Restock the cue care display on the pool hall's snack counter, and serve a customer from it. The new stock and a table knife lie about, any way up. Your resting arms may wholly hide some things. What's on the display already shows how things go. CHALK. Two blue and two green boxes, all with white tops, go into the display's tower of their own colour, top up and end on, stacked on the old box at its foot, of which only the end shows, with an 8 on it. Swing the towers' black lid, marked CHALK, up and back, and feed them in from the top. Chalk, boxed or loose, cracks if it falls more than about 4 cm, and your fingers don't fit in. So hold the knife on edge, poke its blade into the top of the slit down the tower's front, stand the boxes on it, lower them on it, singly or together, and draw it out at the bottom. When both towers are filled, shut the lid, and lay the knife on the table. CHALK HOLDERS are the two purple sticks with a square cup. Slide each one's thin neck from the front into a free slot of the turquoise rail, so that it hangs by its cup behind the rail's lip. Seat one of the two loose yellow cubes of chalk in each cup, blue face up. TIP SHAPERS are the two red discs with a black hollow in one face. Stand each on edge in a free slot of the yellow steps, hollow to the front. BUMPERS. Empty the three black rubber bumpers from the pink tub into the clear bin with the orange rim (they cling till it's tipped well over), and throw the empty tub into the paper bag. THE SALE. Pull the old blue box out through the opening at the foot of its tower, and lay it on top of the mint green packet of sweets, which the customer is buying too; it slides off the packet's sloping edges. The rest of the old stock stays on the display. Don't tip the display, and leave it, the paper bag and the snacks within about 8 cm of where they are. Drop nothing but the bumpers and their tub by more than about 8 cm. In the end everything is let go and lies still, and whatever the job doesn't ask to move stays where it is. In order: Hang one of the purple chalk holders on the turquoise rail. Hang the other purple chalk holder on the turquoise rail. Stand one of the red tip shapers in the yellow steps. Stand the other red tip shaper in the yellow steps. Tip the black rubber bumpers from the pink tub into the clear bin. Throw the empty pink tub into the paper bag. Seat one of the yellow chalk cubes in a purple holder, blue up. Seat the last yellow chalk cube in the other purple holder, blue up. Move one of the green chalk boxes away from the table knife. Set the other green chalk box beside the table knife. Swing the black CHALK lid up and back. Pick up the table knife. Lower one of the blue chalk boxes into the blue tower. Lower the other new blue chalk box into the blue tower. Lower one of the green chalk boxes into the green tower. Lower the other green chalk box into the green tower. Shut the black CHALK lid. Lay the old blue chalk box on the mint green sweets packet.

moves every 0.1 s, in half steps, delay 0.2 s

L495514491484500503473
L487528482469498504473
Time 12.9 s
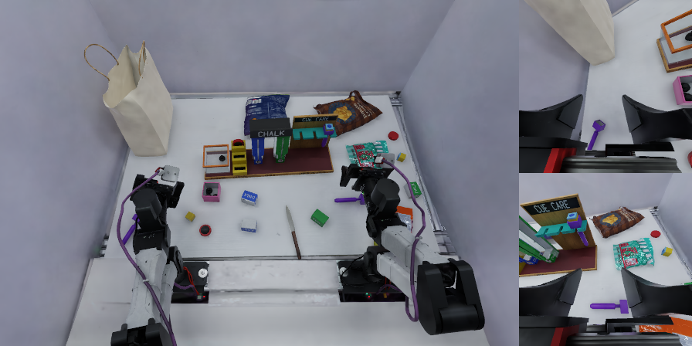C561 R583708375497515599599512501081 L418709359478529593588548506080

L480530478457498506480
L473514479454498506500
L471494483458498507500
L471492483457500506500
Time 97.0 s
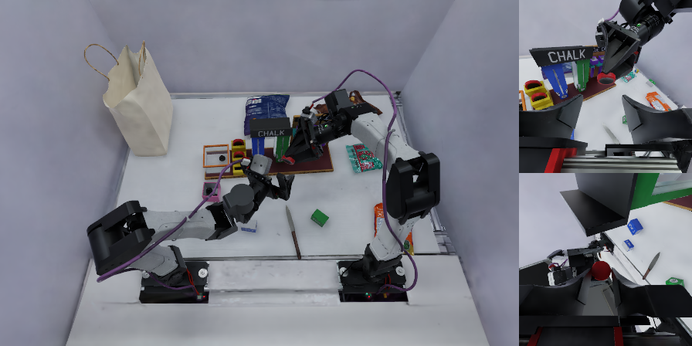C561 R523686369412547492547588501040 L517688360553502585582474449080

L531468523506504492500
L527474516506504495500
L526476514506504495500
L527474516505504493500
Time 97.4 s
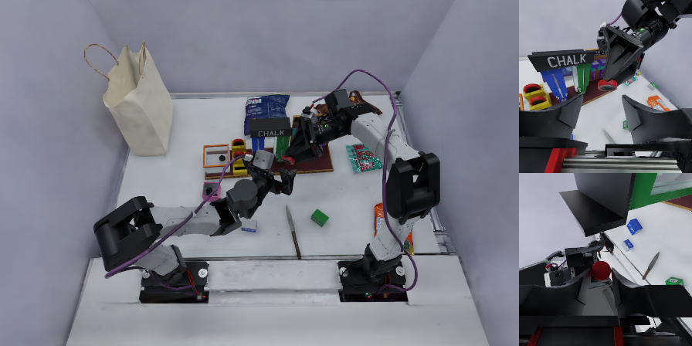C561 R523686369412547493547588500040 L519687363552501585582474450080

L527474519505504493500
L526476517505504493500
L522476513505504493500
L522478507505506493500
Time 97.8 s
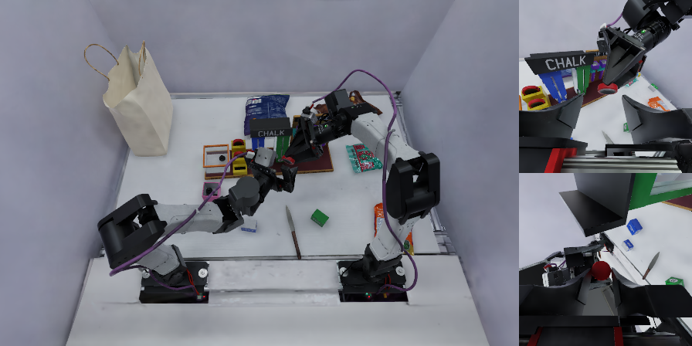C561 R523686369412547493547588500040 L520686365551501586583474451080

L521476505505506493500
L521474505505504493500
L520476504505504493500
L520476504505504493500
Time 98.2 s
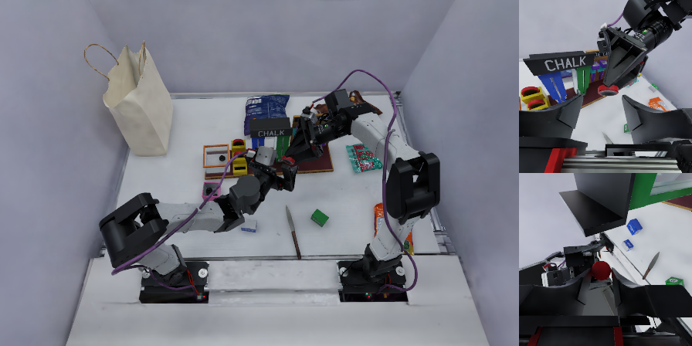C561 R523686369412547493547588500040 L520686366552501586583474450080

L518480502503504495500
L511488501503504497500
L506494500
L501498499
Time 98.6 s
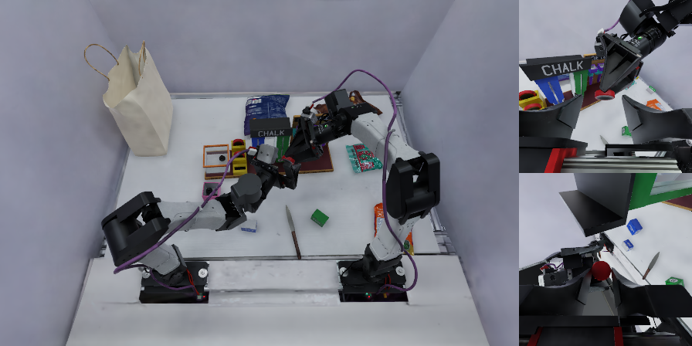C561 R523686369412547493547588500040 L522684366553498585581472449080

hold
hold
hold
hold
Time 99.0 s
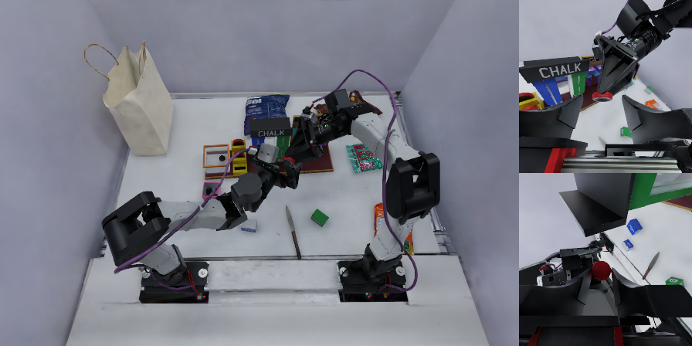C561 R523686369412547493547588500040 L523683366554497584581472448080

L499502501500500500460
L497502500500500500460
L497502500500500500460
L499502499500498500484
L497502500500498500487
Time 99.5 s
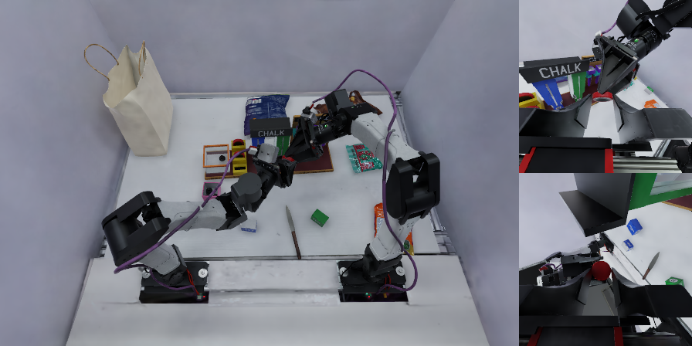C561 R523686369412547493547588500040 L523683366554497584580472447040

L497502500500498500488
L497502500500498500488
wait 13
R501502501499500501520
R501502501499500501520
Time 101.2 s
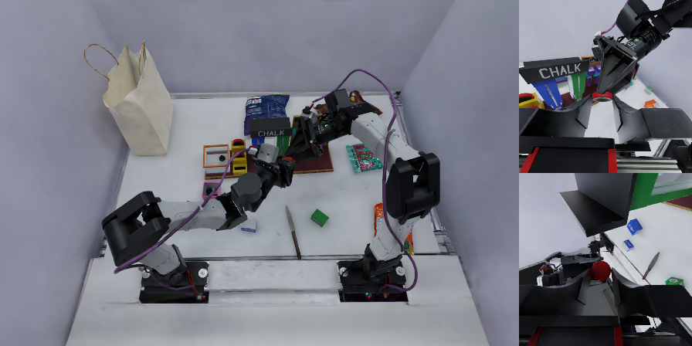C561 R523686369412547493547588501040 L523683366554497584580472447039

R501502501499500501518
hold
hold
hold
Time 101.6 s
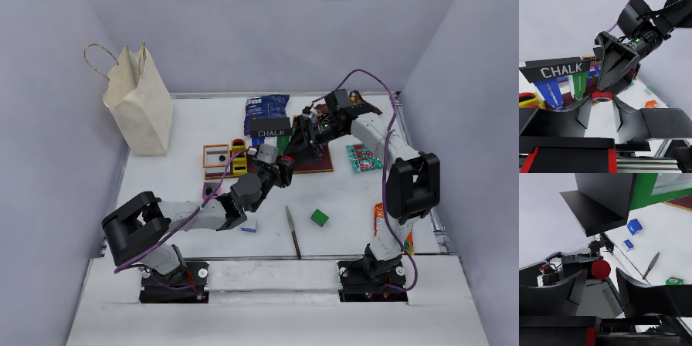C561 R523686369412547493547588501059 L522683366553497585581472448039

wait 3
R514494495
R532486491497498500500
R543480494 L497506503498498504490
R548476500 L493510507497494505490
R542480502 L472528520495484512490
R533488500497498500500 L451544533493474519490
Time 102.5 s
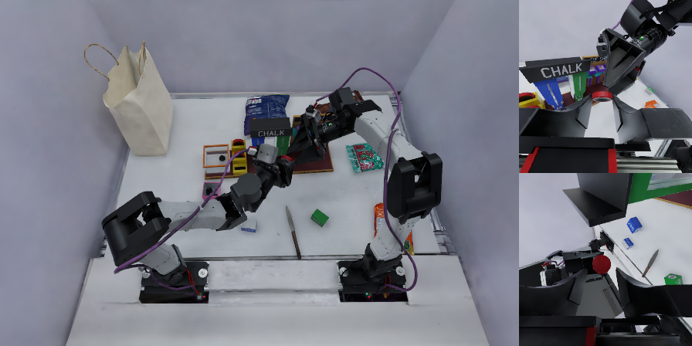C561 R528683370412547493547588501059 L522683366553497585581472448039

R523494496 L451544533493476519490
R513496494 L437556540490470525490
R507498493 L427562541490466528490
R506498495 L433558536489468526490
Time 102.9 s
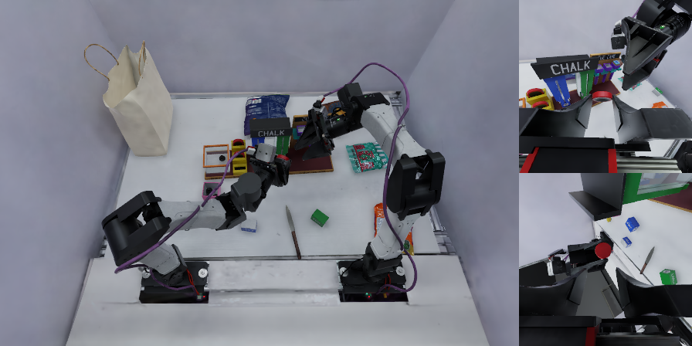C561 R532682371412547493547588501059 L518687370545501589587475456039

R504500496 L426562537488466529490
R504500496 L420564536487464530490
L427556533490468528490
L420560531488466529490
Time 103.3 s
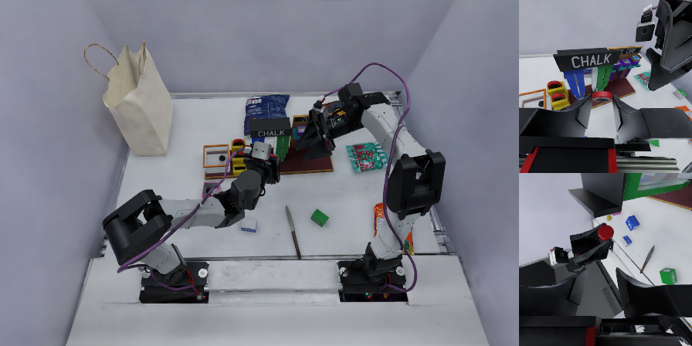C561 R532682370412547492547588501059 L509693375532509594594483470039

L416562529490464531490
L425552524491468526490
L419550529493464525490
L413546532497460524490
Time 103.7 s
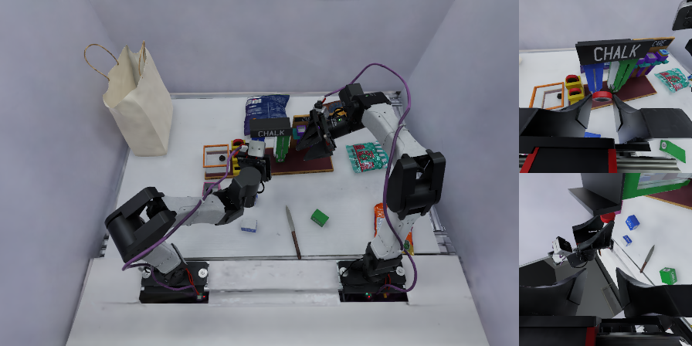C561 R532681370412547492547588501059 L500700379516515597598492485039

L414554539497460521490
L418560541499462520490
L443540529501474513490
L460536525502482509490
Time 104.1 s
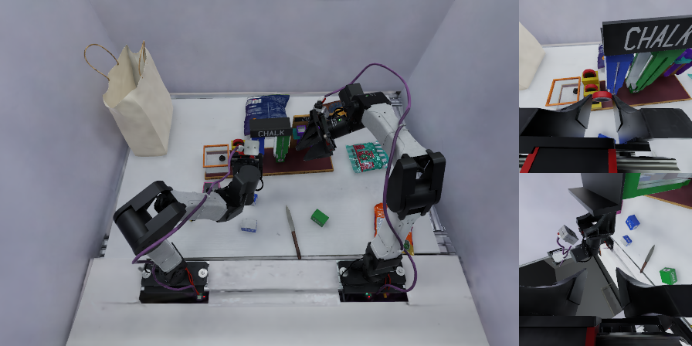C561 R532681370412547492547588501059 L490709384499519598600503500039

L473528518504488504490
L479532519503490503490
L478534511500492506490
L481526509497494505490
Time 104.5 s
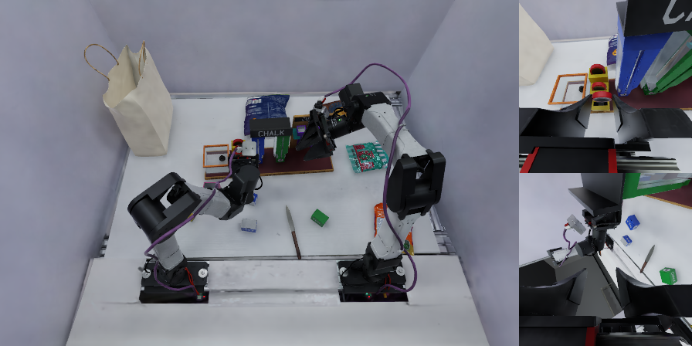C561 R532681370412547492547588501059 L487716387493520598600507505039

L484520506497496505490
L484518506497496505490
L486520505495498507490
L487522503494498505490
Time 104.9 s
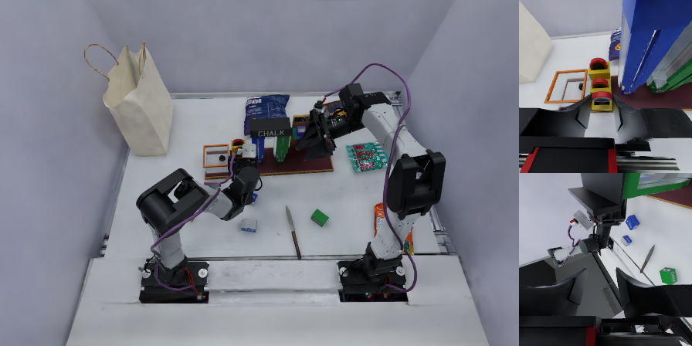C561 R532681370412547492547588501059 L486719387492521597599509506039

L489522502494498505490
L491522502494500505490
L491518502494500505490
L491512502
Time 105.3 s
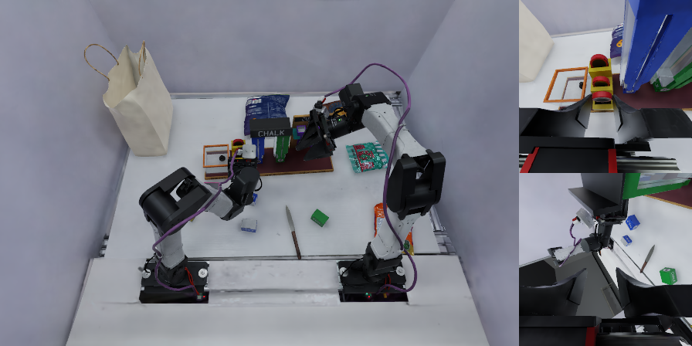C561 R532681370412547492547588501059 L485722387491522597599511507039

L491508502
L491508502
L491508502
L493508501
L494506500
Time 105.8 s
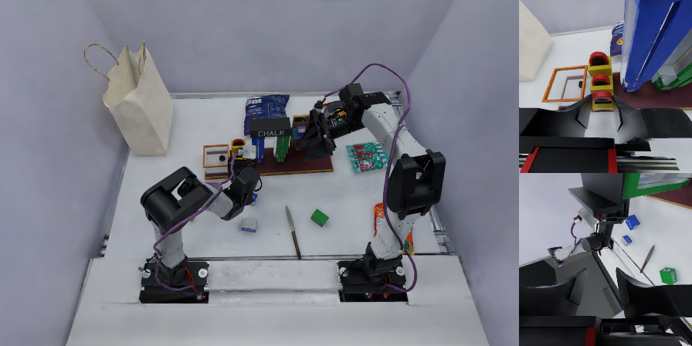C561 R532681370412547492547588501059 L485722388491523597599511507039

L499506499
L499504499
hold
hold
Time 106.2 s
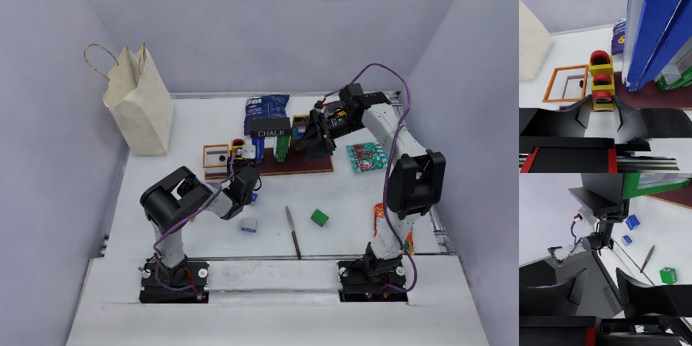C561 R532681370412547492547588501059 L484723387491524597599512507039

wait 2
L501504501
L501508501501500499490
L501512501
L503512503
L503508503504500496490
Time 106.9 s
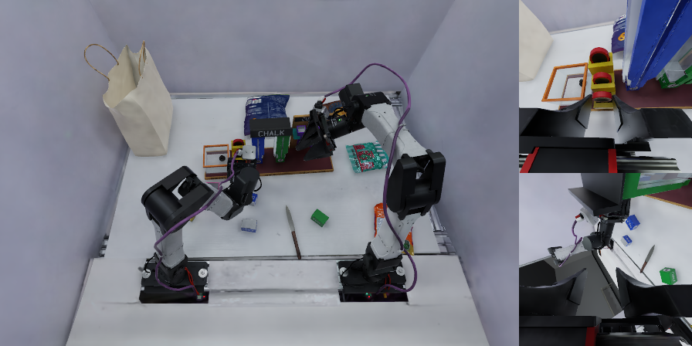C561 R532681370412547492547588501059 L484725387490526596599514506039

L501510501
L500510500
L500504500
hold
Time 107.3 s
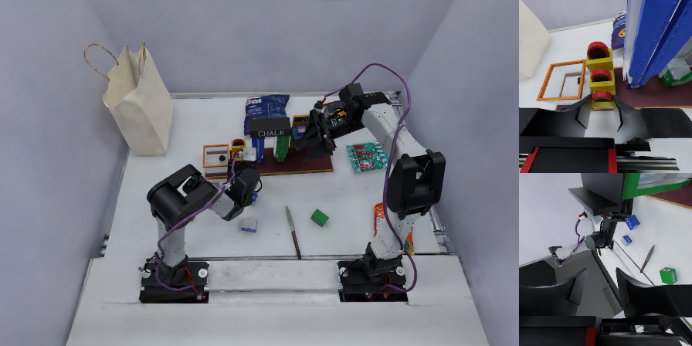C561 R532681370412547492547588501059 L484727388490525596599514506039

hold
hold
hold
hold
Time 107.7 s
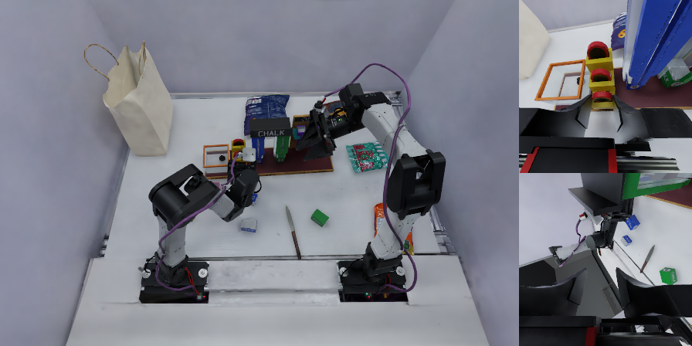C561 R532681370412547492547588501059 L484727388490524597599513507039

hold
hold
L500502500499500501515
L500502500499500501515
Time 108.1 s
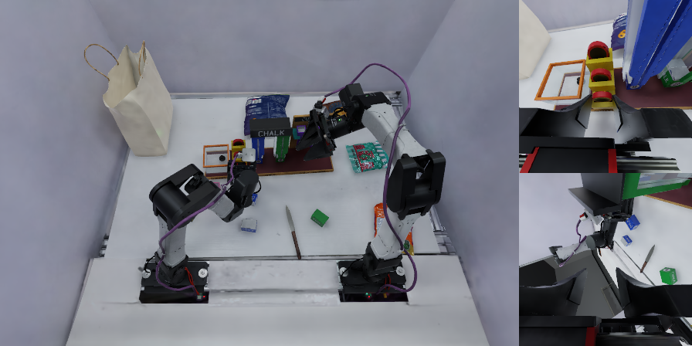C561 R532681370412547492547588501059 L484727388491524597599512507039

L500502500499500501513
hold
hold
hold
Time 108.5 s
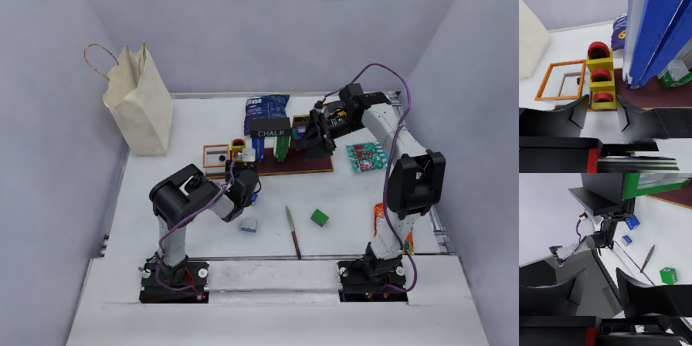C561 R532681370412547492547588501059 L484727388491523597599512507053

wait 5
L500498494499500501526
L499492487499500501526
L501486483499498501519
L488476484501492501500
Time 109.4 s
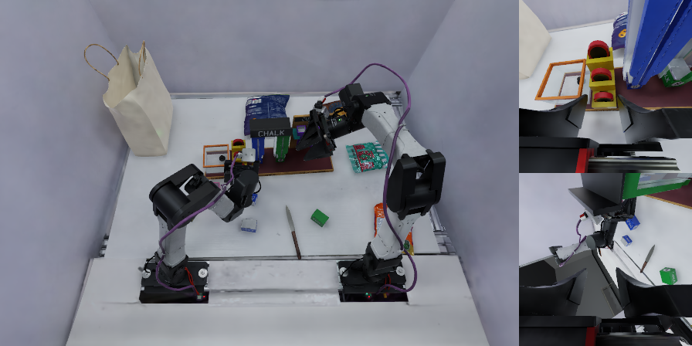C561 R532681370412547492547588501059 L486728387494525597599513503077

L485464484504490499500
L487458485507490496500
L487452485510488491500
L488450484511486488500
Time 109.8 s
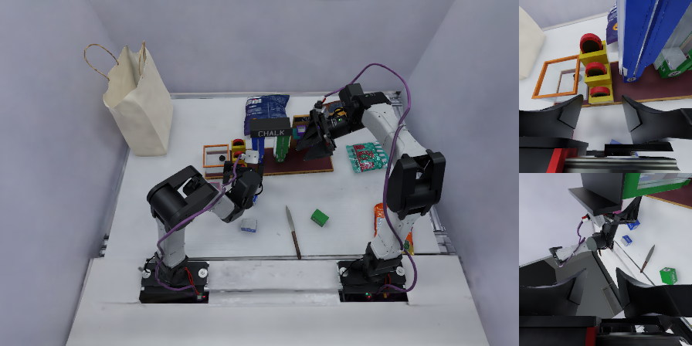C561 R532681370412547492547588501059 L485728385494529596599517502078

L485450484507486478500
L488450481505488469500
L488448484500488457500
L490450485494490452500
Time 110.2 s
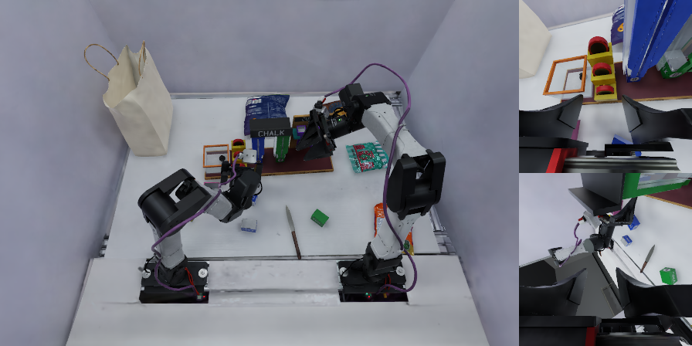C561 R532681370412547492547588501059 L483725383491529595599514505079

L492452491488490444500
L488454495484490440500
L486458496479488441500
L490456495477488441500
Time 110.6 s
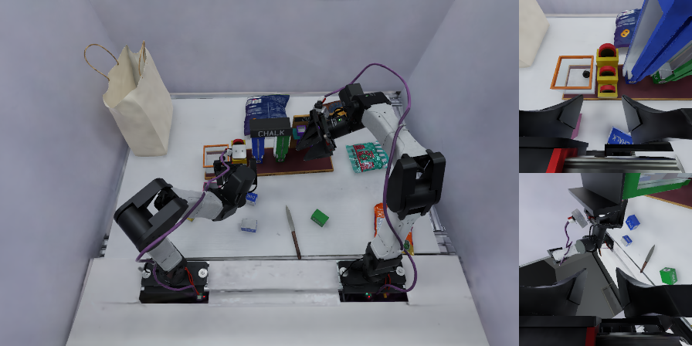C561 R532681370412547492547588501059 L480719380492537593599496510079

L493456495475486442500
L489458491474484443500
L488464489471482446500
L488466487470480449500
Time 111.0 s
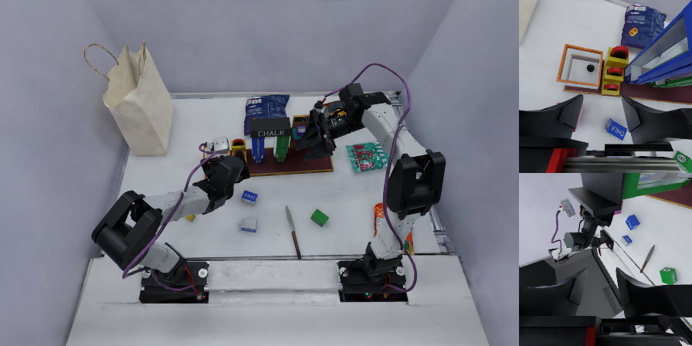C561 R532681370412547492547588501059 L475716379495551586595476520079

L492464488472480450500
L494464487472478450500
L494464487472476453500
L492464488471474456500
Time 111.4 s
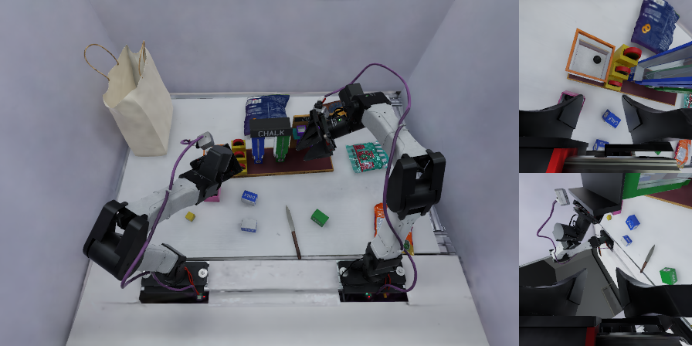C561 R532681370412547492547588501059 L470715377498567574586464535079

L494470487471474459500
L495478486470474460500
L495490483467474463500
L496500480464472465500
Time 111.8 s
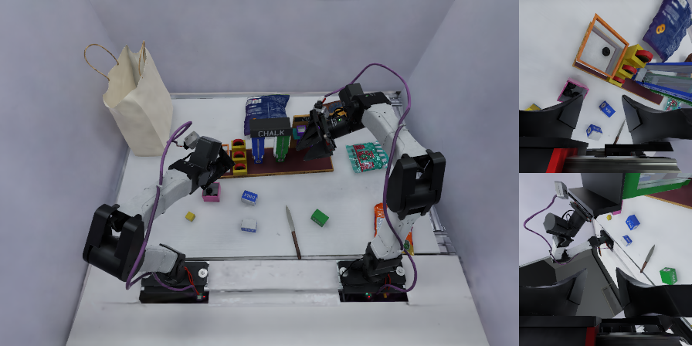C561 R532681370412547492547588501059 L467714374501580560574459553079

L497506479462472467500
L496508477462470467500
L497498484465470467500
L500490492468468467500
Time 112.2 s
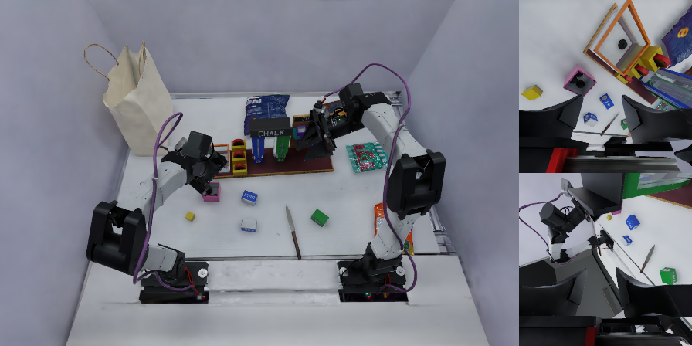C561 R532681370412547492547588501059 L463717369504590542561464571079

L503482500472466466500
L505478503475466466500
L509470513477464462500
L514462522478464460500
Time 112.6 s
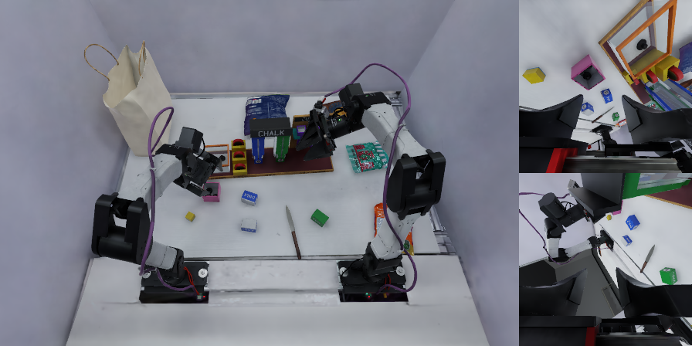C561 R532681370412547492547588501059 L461717366511596527544471585079

L513468523478466460500
L510480518477468462500
L504496507474470464500
L500504506472472466500
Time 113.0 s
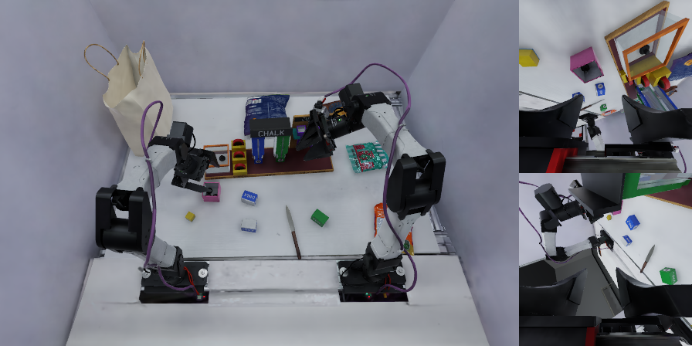C561 R532681370412547492547588501059 L461715368523596517525478594079

L498510507475474469500
L497516511478476472500
L497518505484482479500
L500520500488488487500
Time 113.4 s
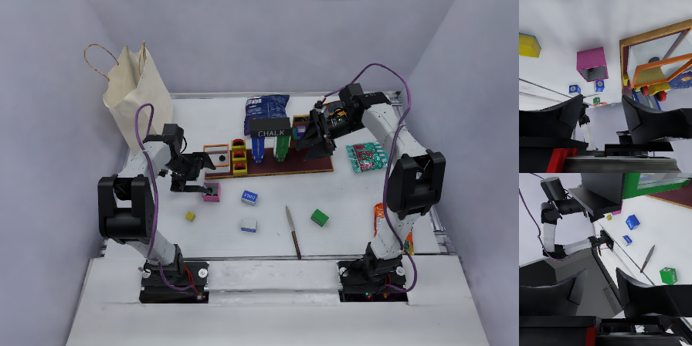C561 R532681370412547492547588501059 L458719367534594505511491599079

L500518494492492494500
L502520490493494495500
L501522489492494497500
L499522490492494497500
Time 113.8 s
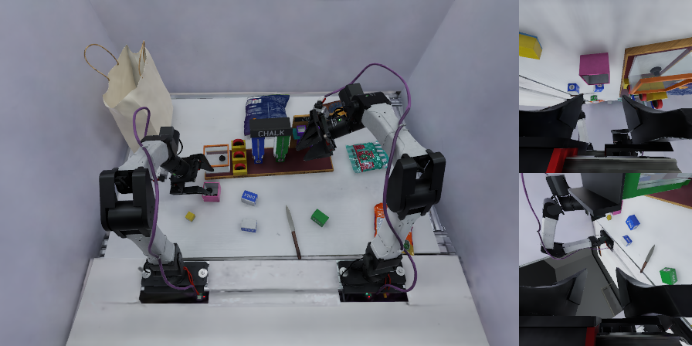C561 R532681370412547492547588501059 L458722366537593501507496600079

L499520496495494497500
L498520494495494497500
L498520494496494498500
L500516497497494500500
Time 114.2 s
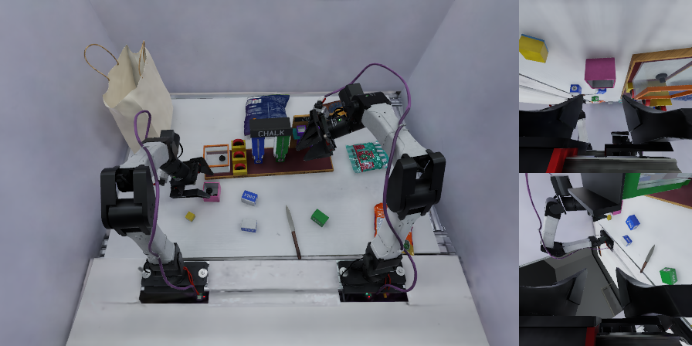C561 R532681370412547492547588501059 L457725364537593497506500600079

L501512501
L501508504
L501508504
L501506504
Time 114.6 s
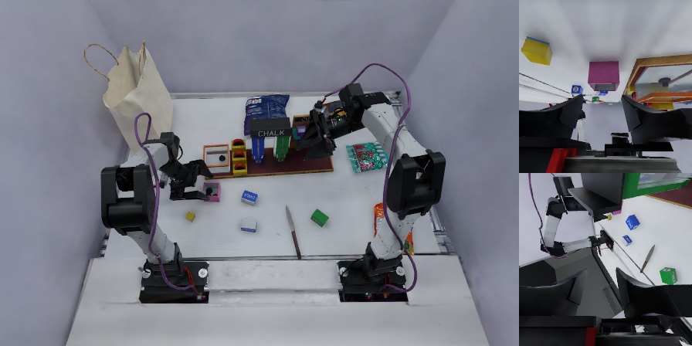C561 R532681370412547492547588501059 L457726363537593496506502600079

L501506504
L501506504
L501504504
hold
hold
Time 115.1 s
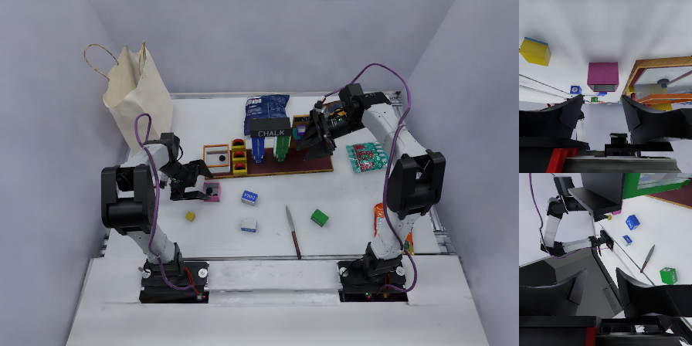C561 R532681370412547492547588501059 L457727364537593497504502600079

hold
hold
hold
L503516503501500499500
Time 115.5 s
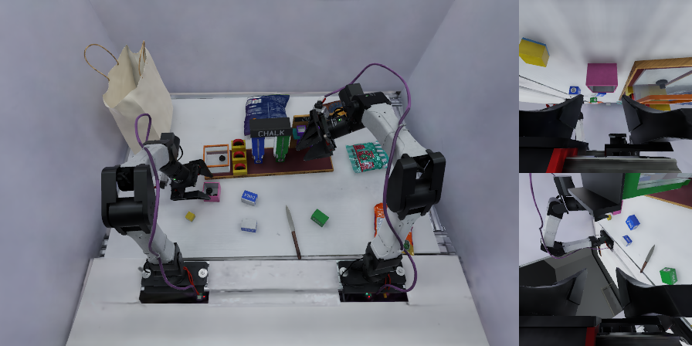C561 R532681370412547492547588501059 L457727364537593497503502600079

L507530507504500499500
L506538510506498498500
L506528513507498499500
L506518513507500499500
L508514512507500499500
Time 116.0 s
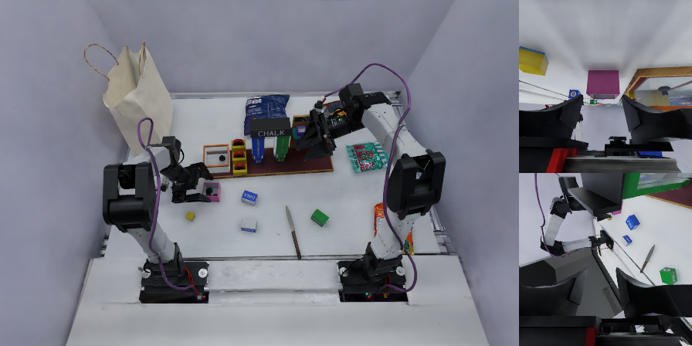C561 R532681370412547492547588501059 L457732363537593497502502600079

L508516506
L510518502
L510516502500502497500
L510514502
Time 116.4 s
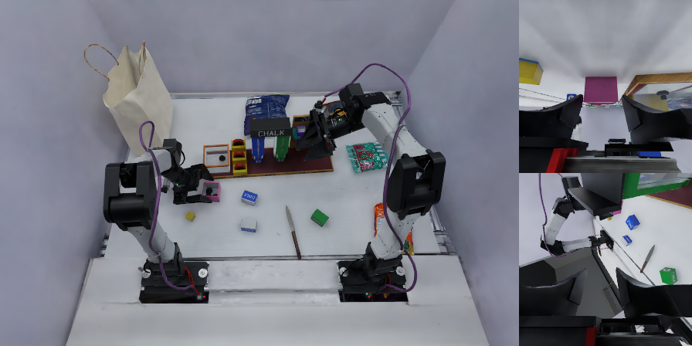C561 R532681370412547492547588501059 L457735364537593499501501600079

L510514499499502499500
L509508498
L510502499
L508500500
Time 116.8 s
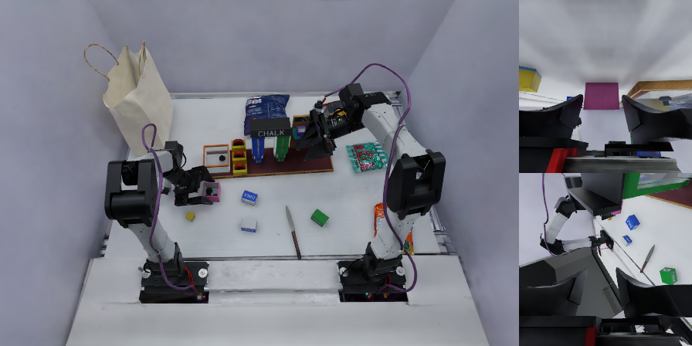C561 R532681370412547492547588501059 L457737364537593498501502600079

L508498500
L507498499
L506498500
L506498500
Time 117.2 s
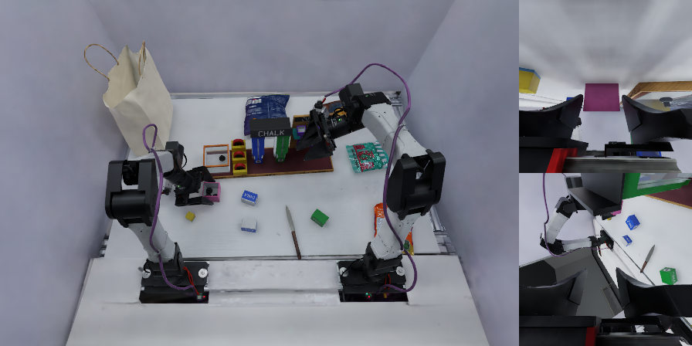C561 R532681370412547492547588501059 L458738364537593498501502600079

L504498502
L504498502
hold
L501498501501500499464
